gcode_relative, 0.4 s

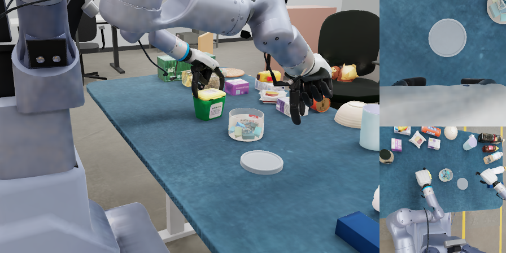R 475 -284 140, -13 16 -98, 74 68 1, 52, tips -21 90 124, -37 134 142, -32 79 89, -45 82 71, -59 81 57. L 447 120 83, 8 -29 -95, 96 27 0, 91, tips -2 76 137, 13 155 145, 18 81 91, 33 83 75, 50 82 65. Camera -15 -868 413, 35 86 -38, 93 -38 0

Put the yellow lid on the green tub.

T1 G91 G1 X0.0 Y0.0 Z0.0 A0.0 B0.0 C0.0 S57.4
T2 G91 G1 X0.6 Y-0.3 Z23.9 A0.0 B0.2 C0.1 S99.7
T2 M100 (index) -0.1 1.6 -0.4
